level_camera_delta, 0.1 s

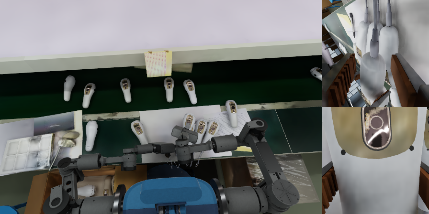R 131 1028 365, 19 85 48, 93 0 -36, 52. L 68 1019 269, 83 52 21, -56 77 29, 30. Camera 1124, -2 89 46, 100 2 0

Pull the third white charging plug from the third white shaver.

R500500500500500500459 L523517506503502499500
